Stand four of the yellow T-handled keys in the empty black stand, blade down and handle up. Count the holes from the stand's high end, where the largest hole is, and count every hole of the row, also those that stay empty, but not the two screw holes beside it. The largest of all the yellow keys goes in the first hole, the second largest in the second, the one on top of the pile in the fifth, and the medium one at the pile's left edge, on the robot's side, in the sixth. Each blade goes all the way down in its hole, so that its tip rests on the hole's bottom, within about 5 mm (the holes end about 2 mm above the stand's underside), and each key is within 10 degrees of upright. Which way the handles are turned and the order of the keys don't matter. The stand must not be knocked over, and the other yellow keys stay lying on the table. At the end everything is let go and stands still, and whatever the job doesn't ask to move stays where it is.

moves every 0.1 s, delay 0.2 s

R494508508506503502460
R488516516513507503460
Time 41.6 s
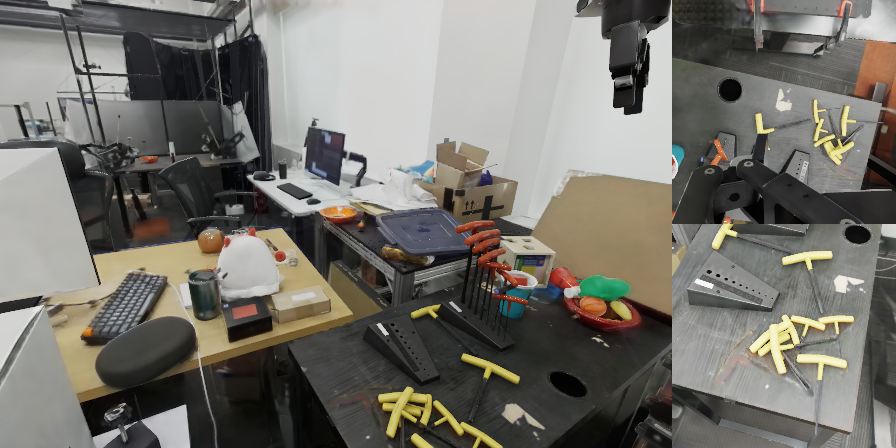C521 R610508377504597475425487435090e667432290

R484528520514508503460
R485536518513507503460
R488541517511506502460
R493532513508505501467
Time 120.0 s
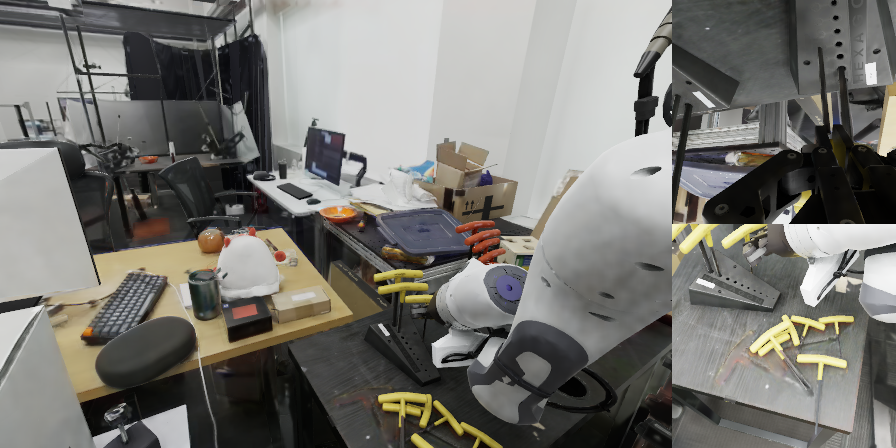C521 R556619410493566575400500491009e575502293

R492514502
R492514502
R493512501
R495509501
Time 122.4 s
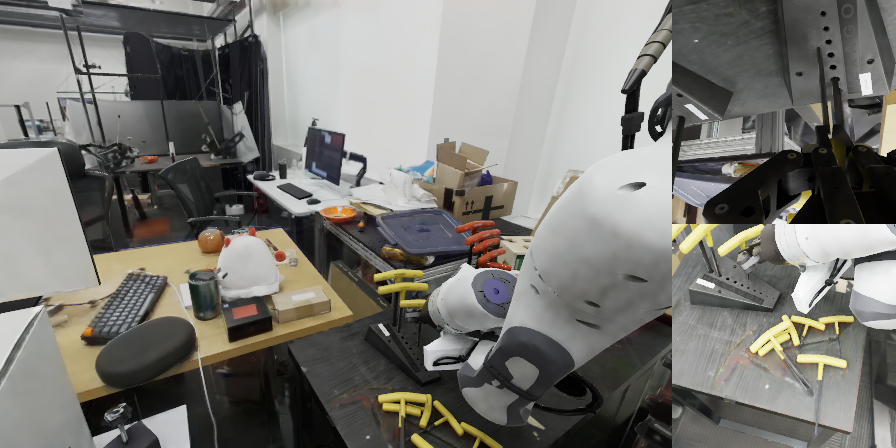C521 R554622411494568573400499492009e575505294

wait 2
R498501502
R497503503
R496504504
R495506505
R493507506
R493508507
R492510508
R493511508
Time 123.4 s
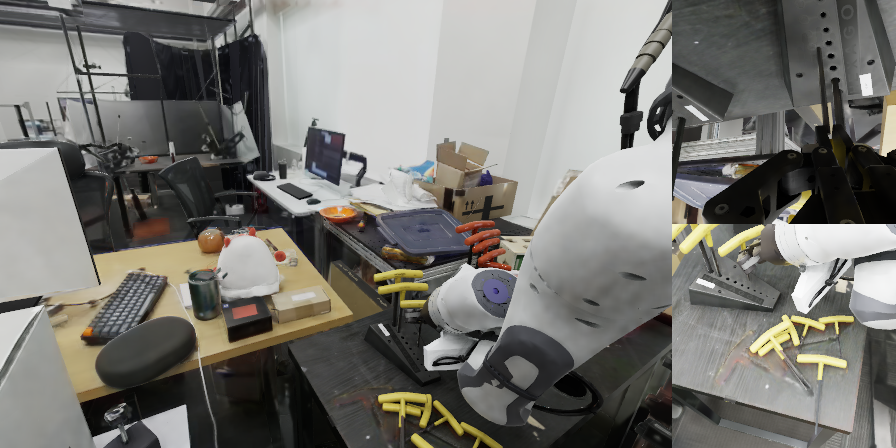C521 R554623411494568573400499492009e575505294

R493512508
R494513507
R495513507
R495513507
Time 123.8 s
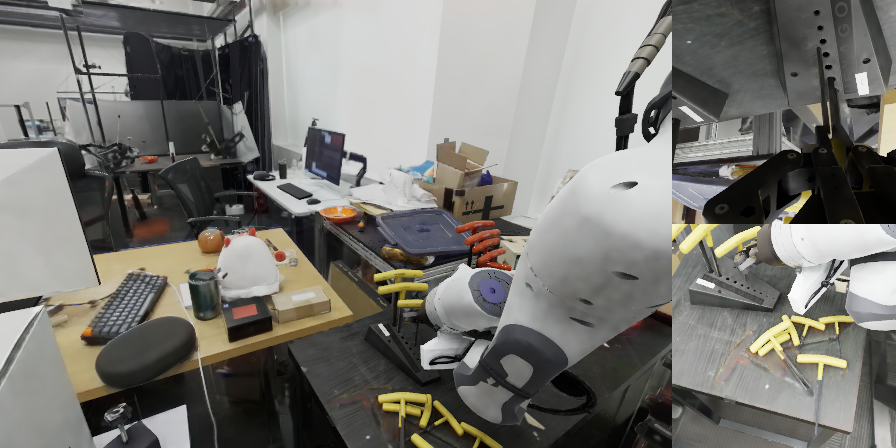C521 R552623411493568573400498492009e575505295

R495513507
R495513507
R495513506
R496512506
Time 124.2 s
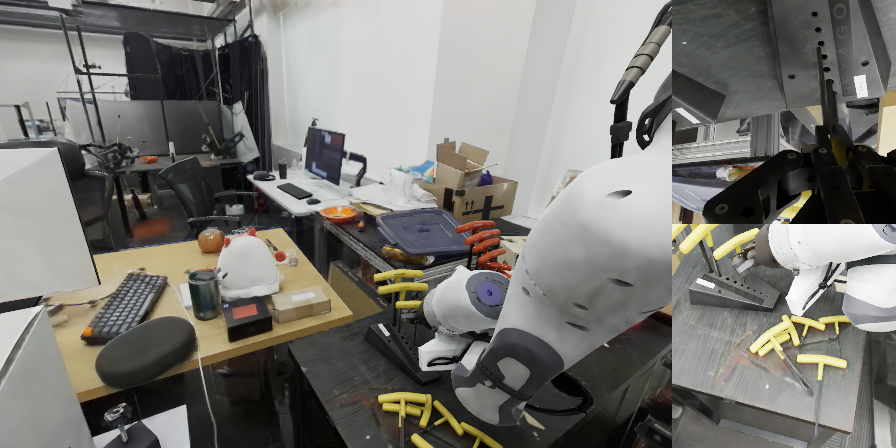C521 R551624412493568573400498492009e575507296

R496512506
R497512506
R497511505
R498510505
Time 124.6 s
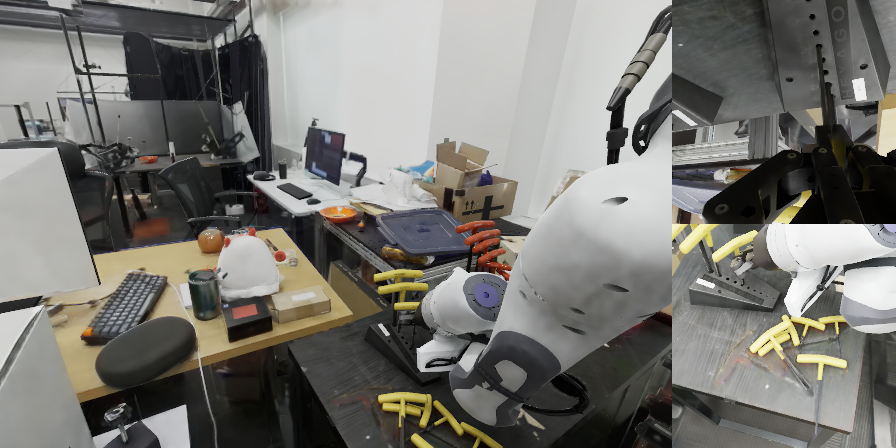C521 R551626413493568573400498491009e575508296

R498509505
R498508504
R498508504
R498507504
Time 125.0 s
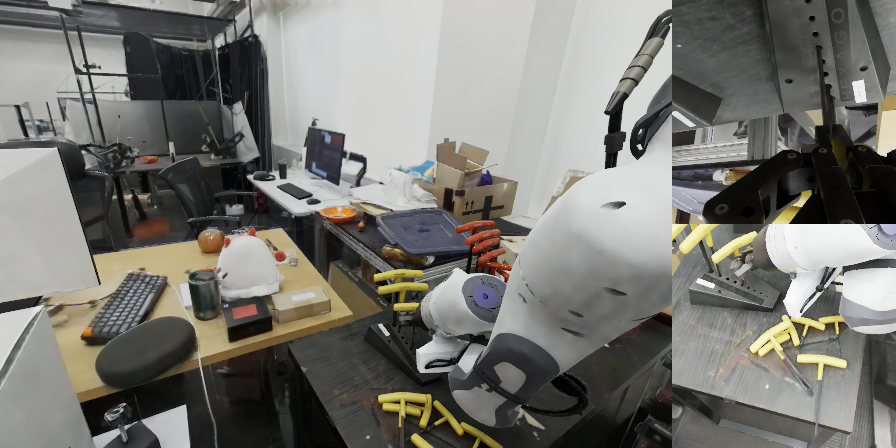C521 R550626413493568573400499491009e575509296

R499505504
R500505502
R501505500
hold
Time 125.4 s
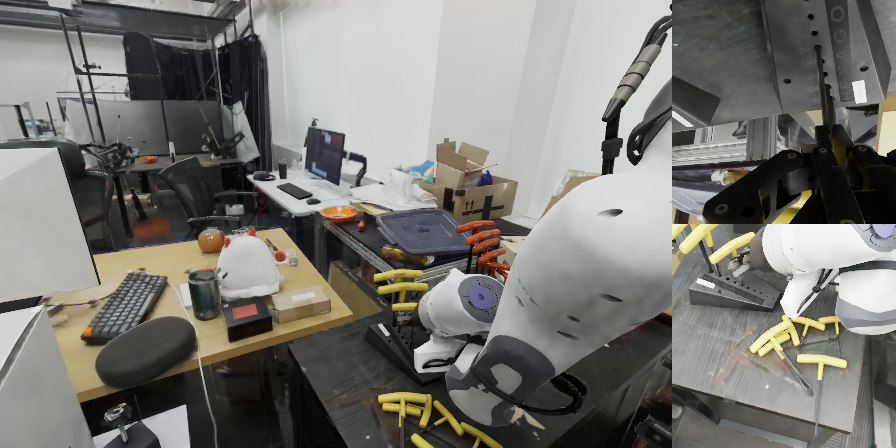C521 R550627414493568573400499491009e575511296

R501498500
R500496500
R500495499
R500496499
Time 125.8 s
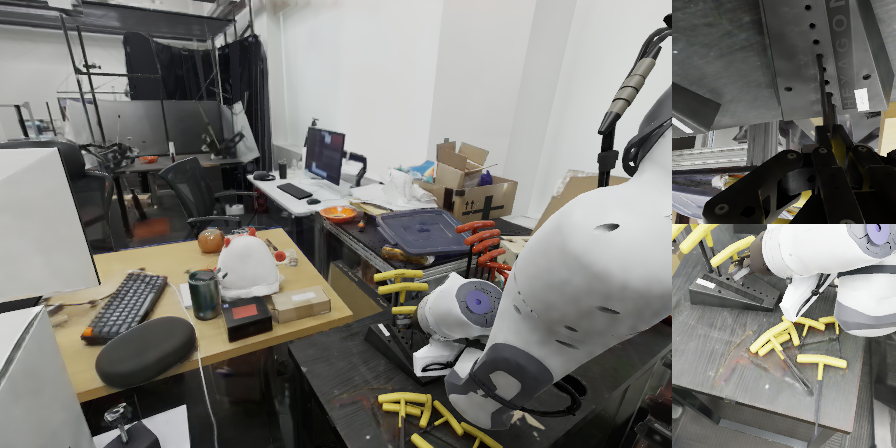C521 R550629414494568573400500492009e575513296

R501496499
R501497499
R501498499
R501498499
